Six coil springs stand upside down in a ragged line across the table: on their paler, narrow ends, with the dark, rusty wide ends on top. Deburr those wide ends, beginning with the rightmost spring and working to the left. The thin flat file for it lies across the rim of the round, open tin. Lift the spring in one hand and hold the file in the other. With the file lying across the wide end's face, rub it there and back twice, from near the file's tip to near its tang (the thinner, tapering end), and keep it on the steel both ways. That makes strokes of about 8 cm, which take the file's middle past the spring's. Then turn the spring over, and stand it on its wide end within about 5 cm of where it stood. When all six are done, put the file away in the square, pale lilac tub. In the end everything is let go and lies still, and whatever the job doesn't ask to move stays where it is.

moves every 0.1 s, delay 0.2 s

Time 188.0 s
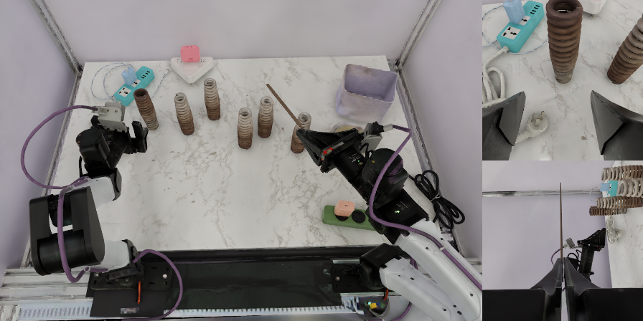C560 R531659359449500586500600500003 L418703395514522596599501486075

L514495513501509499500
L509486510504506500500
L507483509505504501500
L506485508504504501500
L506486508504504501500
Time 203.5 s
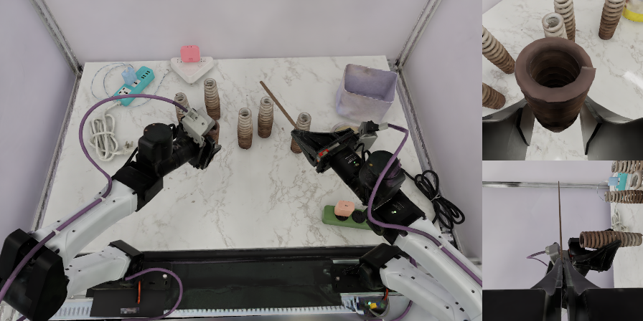C560 R528658357445496584499600504003 L481688373564532570570514430047

R501504498497498500499 L490552465490531543490
R501504498497499500499 L489551463489532543490
R501503499497499500499 L488548461489532542490
R500501498 L486547461489531542490
L482546461490530543490
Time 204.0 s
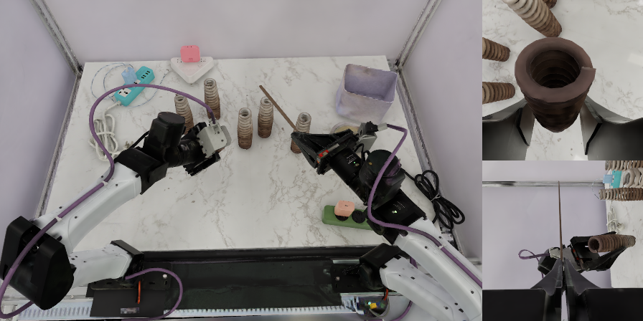C560 R528659357444499583500600501003 L478698368560562550537535414047

R501498499 L478545461490529544490
R501496500 L476544462490529545490
R501496501 L473542463490529545490
R500497501 L471540463490528545490
R500497501 L468538463490528546490
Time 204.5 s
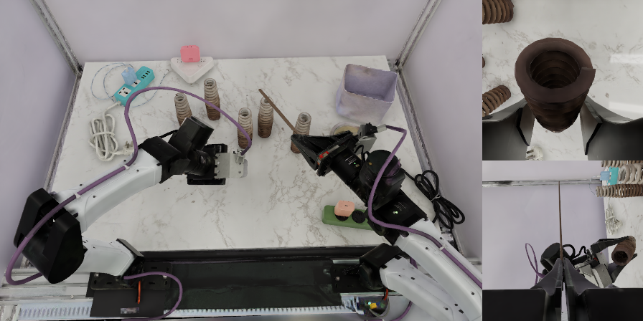C560 R528660356443501582500600499003 L477709361540586531492537408047

R500497500 L466536463490528547490
R500497500 L464534464490528547490
R500497500 L463528468491524543490
R500497500 L462522470491520538490
R500497500 L464512476492513530490
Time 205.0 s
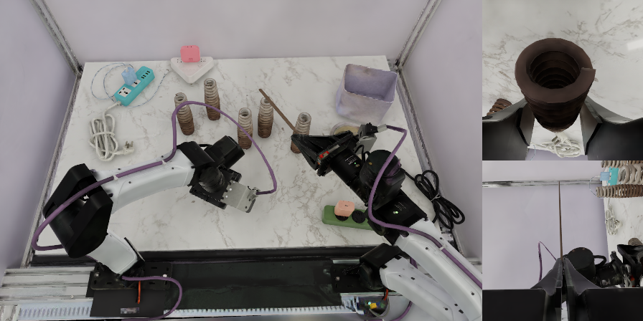C560 R528660356444501583500600499003 L476721353510597520452523415047

R500497500 L466506480493509523490
R500497500 L468503482493506519490
R500497500 L469503481493505518490
R499497500 L470503480492504517490
R499497500 L470504480492504517490
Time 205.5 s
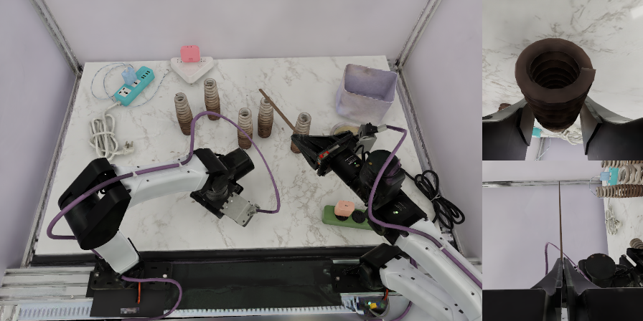C560 R528660356444501583500600499003 L474724352497598520441515421047

R499498500 L472504480492504516490
L473504482492503514490
L476503484493501512490
L479503486494500509490
L483503488495500508490
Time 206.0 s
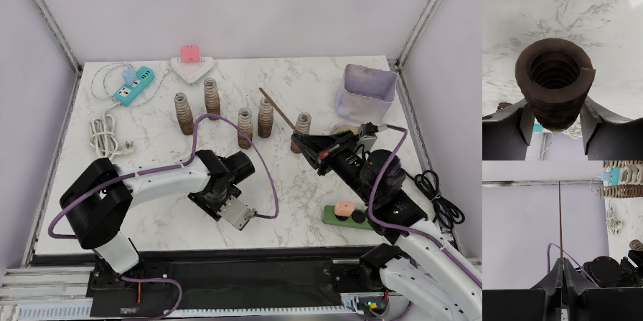C560 R528660356444500583500600500003 L471724350491598519437509423047

L487503490496500506490
L491503493497500504490
L494502495498499502490
L498501498
hold
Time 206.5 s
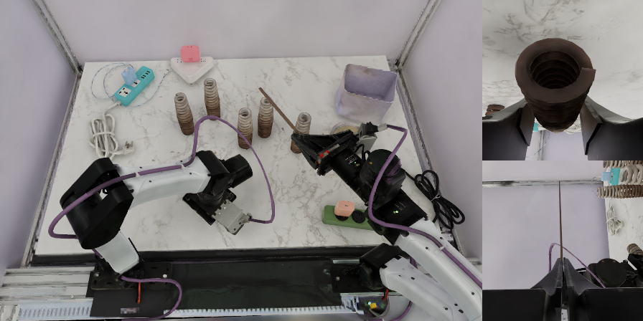C560 R528660357444500583500600500003 L467725347484598515437502423047

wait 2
L501503501
L501505501
L501511500
L502517500
L504521500
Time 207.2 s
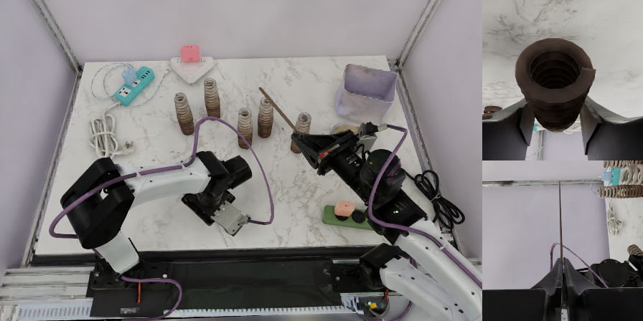C560 R528659357444500583500600500003 L466725346482597514437500423047

L505523501501500498490
L507520502
L508517503501500497490
L508510503501499497490
L508506503501499496490
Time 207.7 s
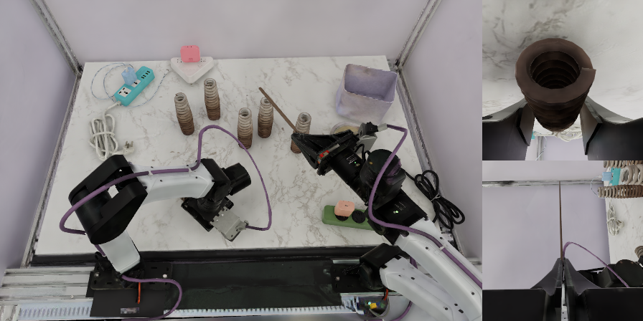C560 R528659357444500583500600500003 L464733345480597512436497423047

L507506503501499497530
L507506503501499497530
L506506502501499497529
L505505501500499497500
L504503500500499497500
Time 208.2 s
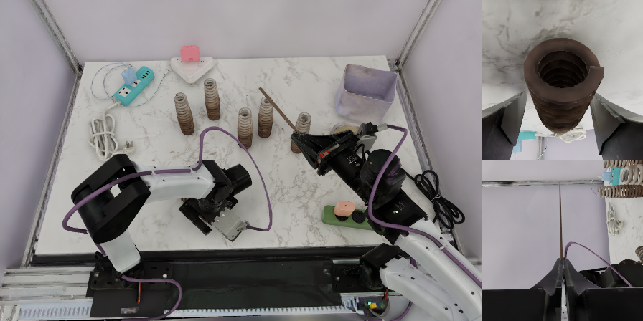C560 R528659357444500583500600500003 L465734346481597513436498423074

L503503499
L501502498
L500490498
L500477499
L500463499499491499500
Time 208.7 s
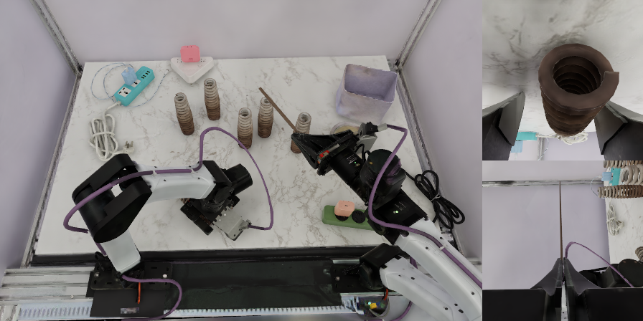C560 R528659357444500583500600500003 L466734347483597515437501423076

L503450501501483496500
L504454502502464492500
L499465499502449491500
L494477496500436490500
L494484494499430490500
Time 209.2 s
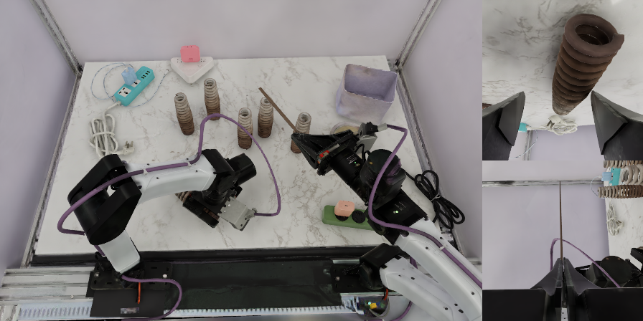C560 R528659357444500583500600500003 L468724348484598513451504413076

L498488493499428489500
L501489493499426488500
L503489494499426488500
L504489496498425489500
L504490499497425491500
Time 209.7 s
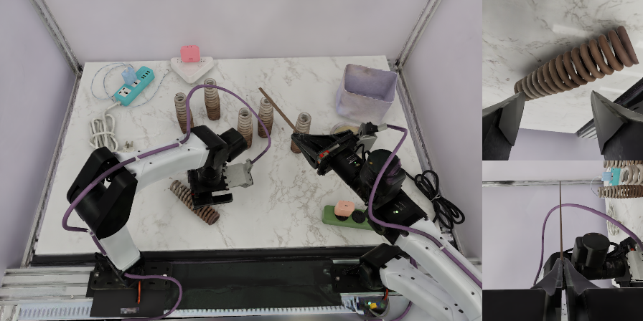C560 R528659357444500583500600500003 L466721348488599504521507403076

L504491502495425492500
L503493504493426494500
L501494505490426496500
L501495506488426497500
L501496507487426497500
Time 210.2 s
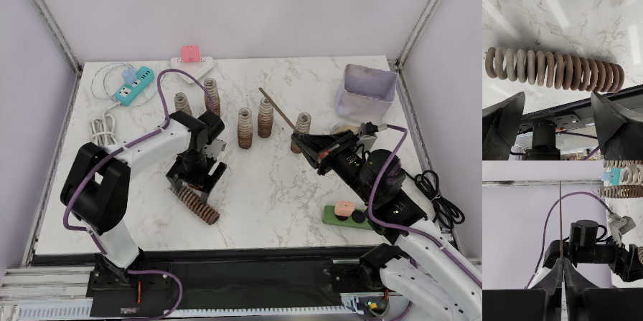C560 R528659357444500583500600500003 L464721348498600493593499463076

L501496507487426497500
L500497506487427497500
L500498502487438497500
L502497503491448497500
L505492506496467497500
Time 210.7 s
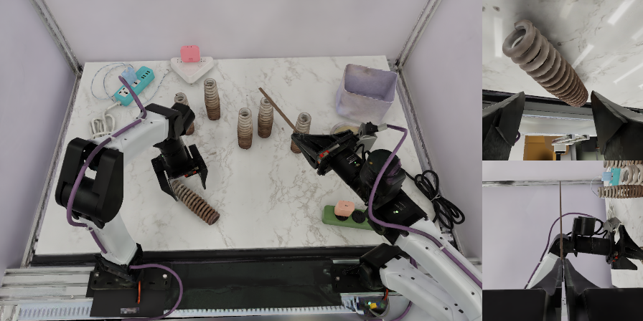C560 R528659357444500583500600500003 L461722350510598482587500548076

L506490506500480497500
L505490506502490497500
L503491504502494497500
L502491503502497497500
L501491502502498498500
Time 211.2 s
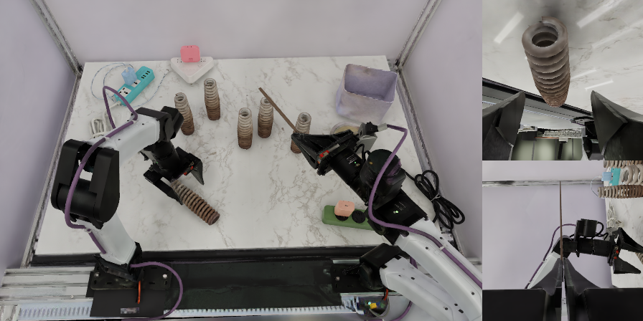C560 R528659357444500583500600500003 L461723351517596480566504575076

L501492502502499498500
L500495501
L500497500
hold
hold
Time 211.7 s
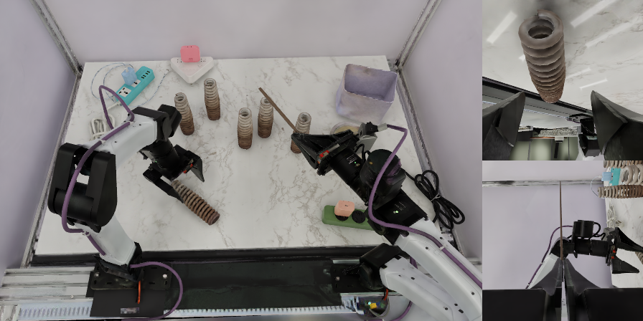C560 R528659357444500583500600500003 L462721351520596482564501577076

hold
L501503496
L503506494
L508514487500502500500
L512522480
L514527480501503500500
L515527485502502499500
L511526495503501499500
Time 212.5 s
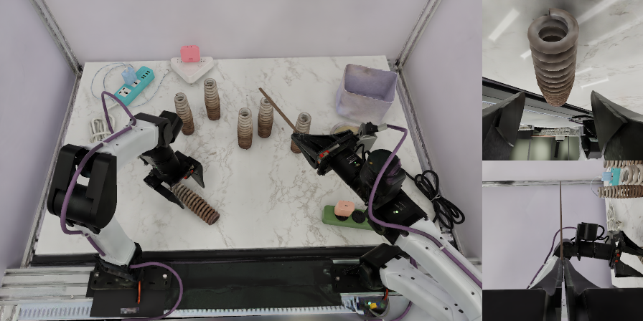C560 R528659357444500583500600500003 L463724347519596480564504576076

L508526501504500499500
L506522503503500499500
L505520503
L504516501
L504512499
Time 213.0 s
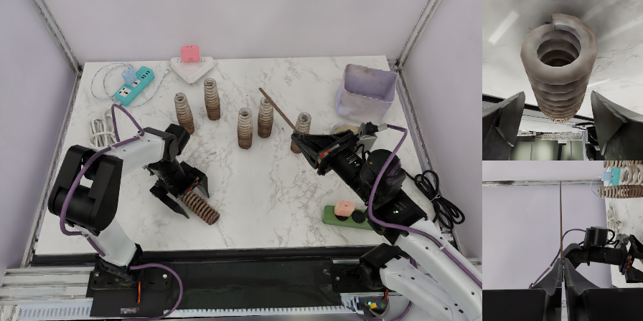C560 R528659357444500583500600500003 L465731344520596482565501576076

L503510498500501501460
L503509497499501501460
L502509496499501501460
L502508497499501501460
L501508496499501501460
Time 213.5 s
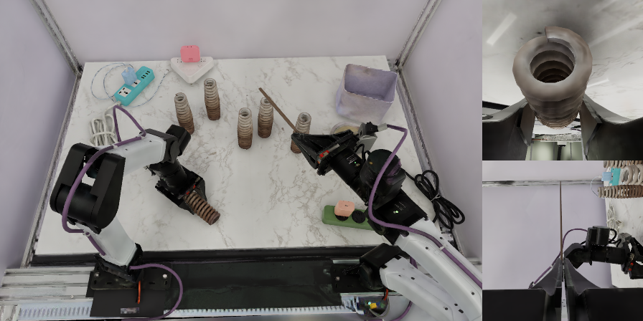C560 R528659357444500583500600500003 L466733345520596483565500576046

L501508495498501501460
L501508495
L501508495
L502498495
L503489495498501500490
L503467497499501499490
L503446500501501498490
L496434512508504501490
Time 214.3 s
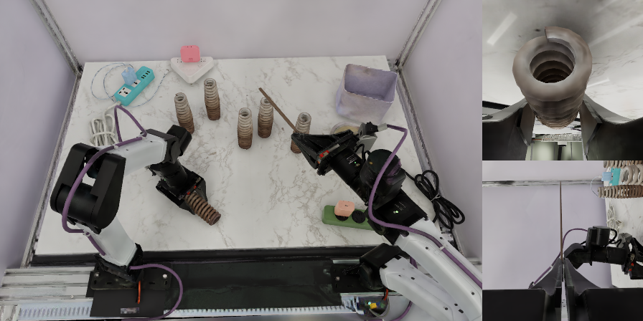C560 R528659357444500583500600500003 L466733344520596482565501576047

L490431523516506503490
L476445533525511509490
L464460540530514514490
L455469549536516518490
L452469559541517519490
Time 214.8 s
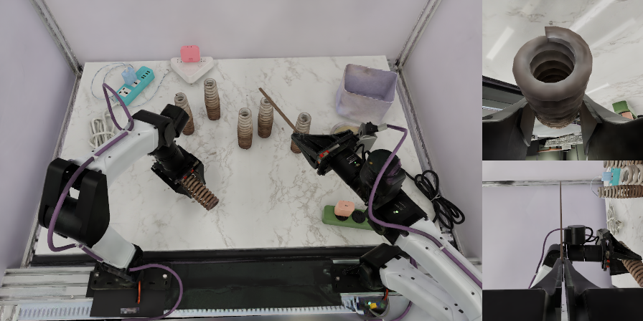C560 R528659357444500583500600500003 L465715351517598495569492571047

L453464568546518520490
L454460575550519520490
L454459576551519521490
L452459576552518522490
L453454576552518523490
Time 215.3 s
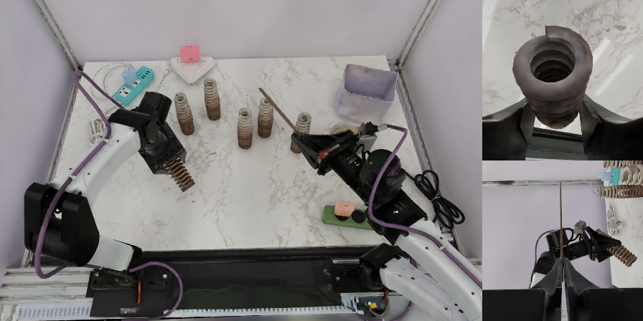C560 R528659357444500583500600500003 L450707367502594533584481551047

L455447579555518523490
L456438580557519523490
L457431580559519523490
L463427580558519522490
L468424579557519522490
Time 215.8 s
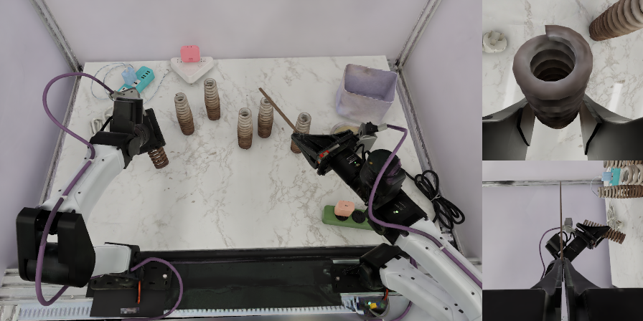C560 R528659357444500583500600500003 L433704385495571570596484524047

L479429579550517519490
L485438578543514516490
L496448572535510511490
L502450570530507508490
L503446562529504506490
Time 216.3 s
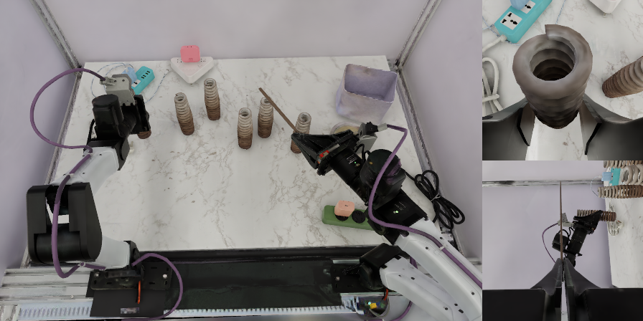C560 R528659357444500583500600500003 L424700404500543590600494503047

L503444556529503505490
L501450542527502504490
L500458533525502504490
L499464528524501504490
L499468525523501504490
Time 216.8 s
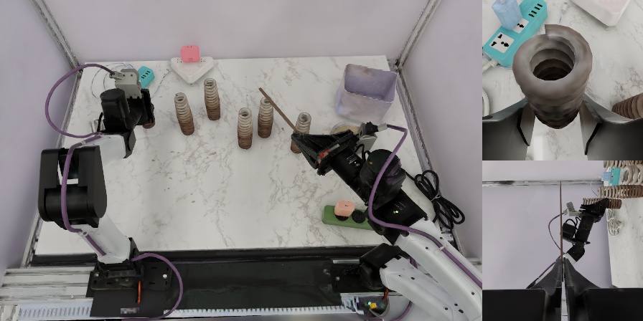C560 R528659357444500583500600500003 L424708418503538592600497498047

L499475521522501503490
L499481518520501503490
L500481516518501503490
L499479516517501503490
L499476514515501503490
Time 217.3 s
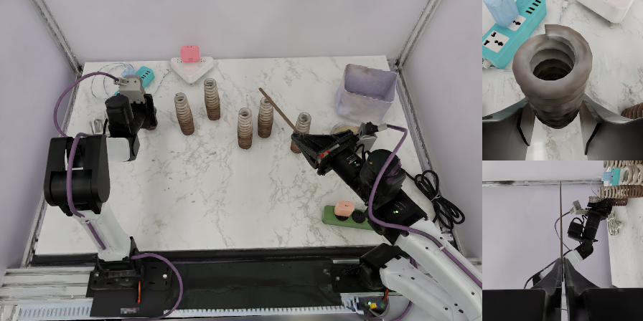C560 R528659357444500583500600500003 L424714420503535594600498497047

L500479511512500503490
R503499506501501495498 L500485508509500503490
R505499511502502491498 L499490505506500502490
R512497524505504480498 L499497503504500502490
R518492533507505471498 L499503501501500502490
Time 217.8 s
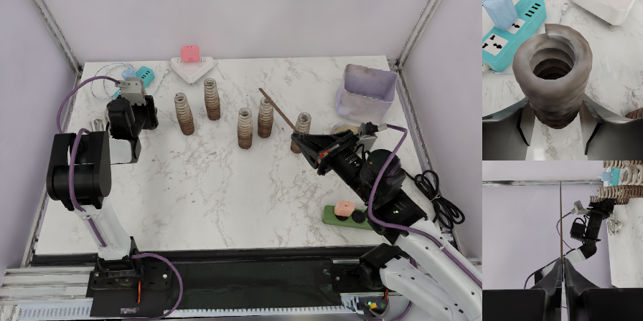C560 R528660357444500583501600500003 L424715421503532595600499497047

R529493543508505460498 L499503501
R536497546508503453498 L499503501
R545506546506500448498 L499503501501500502530
R551510543504498447498 L499503501501500502530
R557515538501494447498 L499500494501500502529
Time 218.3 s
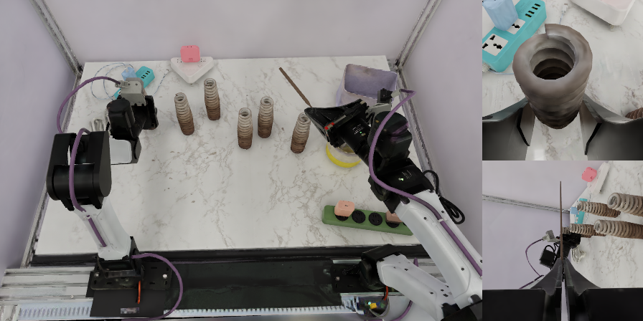C560 R539657374457513589538592504003 L424715421503531595600499497047

R562519535499492449498 L499494488
R568521530497489451498 L499481474504500502500
R572523527496488453498 L499466463506500501500
R576525521495485456498 L498450457509500501500
R579525517494483458498 L497443457510500501500
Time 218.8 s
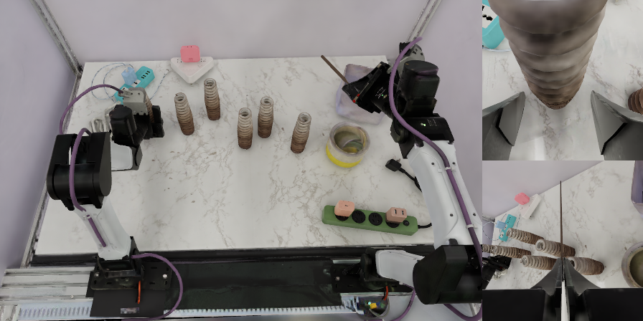C560 R565660393472535589583555504003 L425722414504538592600498497076

R575524511494482463498 L497446457507500501500
R569522506495482467498 L495454455504500501500
R549517501496483476498 L494466462
R534511498497485482498 L494477469
R515503497499488490498 L496493482497500501500
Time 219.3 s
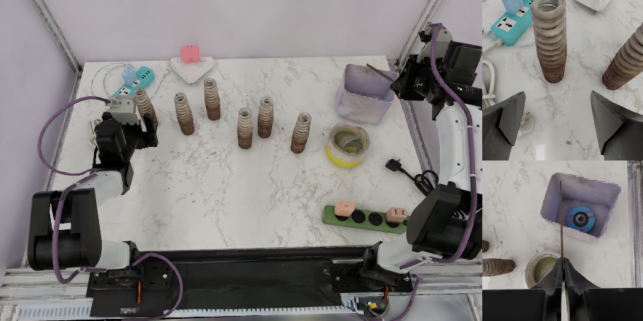C560 R597670401483553583598513511003 L425703397504529596600499496076

R503497497500491495498 L497503489496500501500
R497495497500494499498 L497504495497500501500
R496495497500496501498 L497499497
R497495498501497501498 L497495500
R497496498500497502498 L496493500
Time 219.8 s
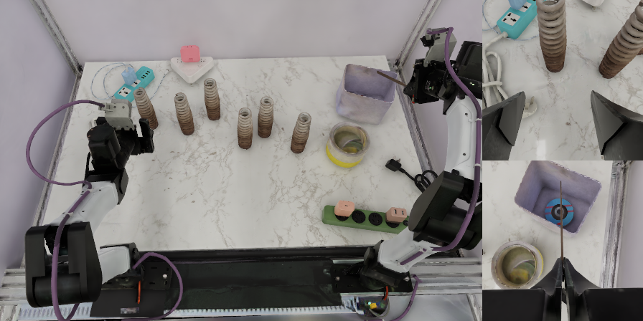C560 R605673401483557580598500520003 L425701391504532595600499496076

R497496498500498502498 L497492501
R498496499 L497492501
R499499499 L499493501
L499495501
L500497501
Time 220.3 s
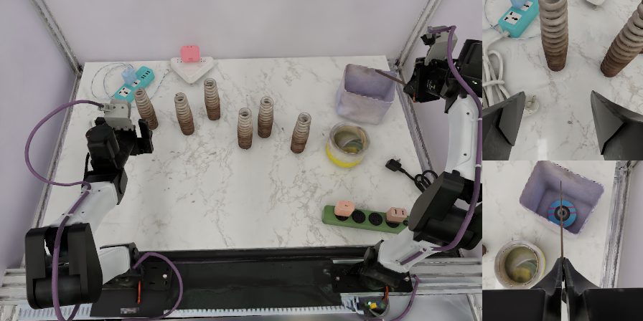C560 R604671401480556580597501523003 L424700390504532595600500496076

L500497501
L500497501
L500497501
L500498501
L500498501
L500498501
L500498501
L500498501
L500498501
L500498501
L500498501
L500498501
L500498501
L500498501
R501504503499499499498 L500498501
R501507506498498499498 L500498501
R502515513495496498498 L500498501
R502520520493493497498 L500498501
R501523525492491496498 L500498501
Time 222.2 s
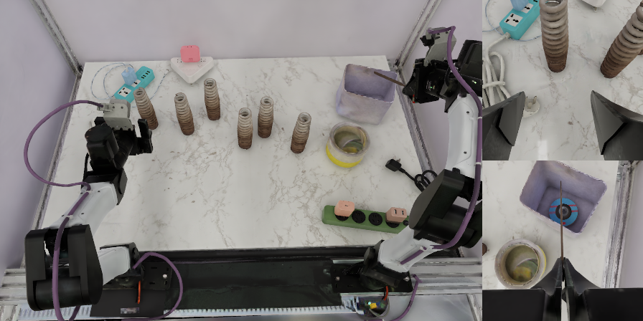C560 R604673402479558579597503523003 L424700390504531595600500496076

R500528526490489495498
R495530525489488495498
R492530525489486494498
R490529524489486494498
R490529522489486494498
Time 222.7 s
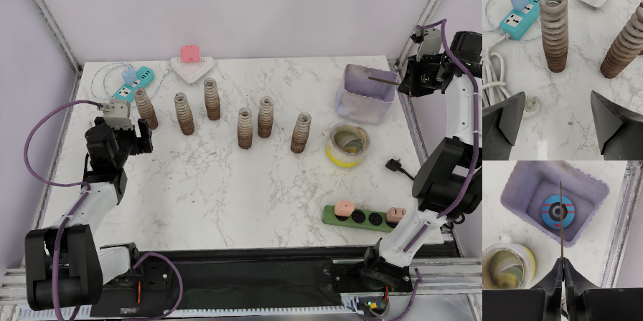C560 R607683412475566571595504530003 L424699390504531595600500496076

R489528519490487494498
R488527516490487494498
R488524511491489495498
R488520510492489495498
R489515505493491496498
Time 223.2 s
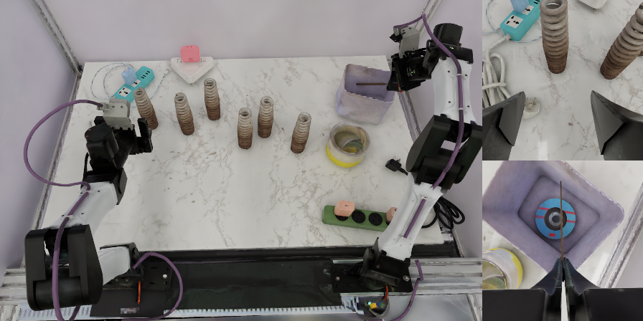C560 R605696424469575558590503543003 L424699391504530595600500496076

R490510503494493496499
R491505499496495497499
R492501496497496498499
R493499495498497499499
R494498496498497499499
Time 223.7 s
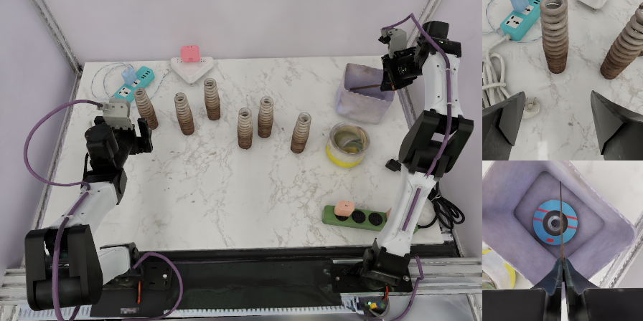C560 R604702428468580552587503549003 L424699391504530595600500496076

R494498497499497499519
R494498497499497499519
R494499497499497499516
R495500497
R497499498
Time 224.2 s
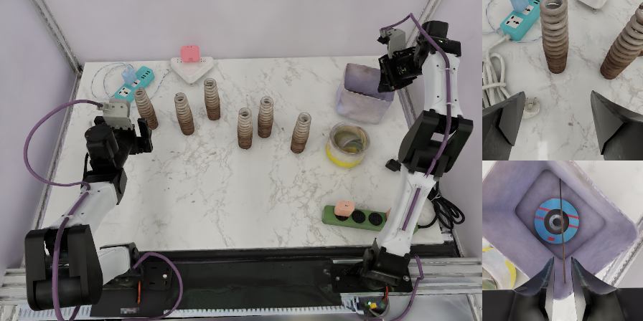C560 R603701428468580551586503550020 L424699391504530595600500496076

hold
R501498500
R501498500
R501498501
R501493500
R502489500
R502477498
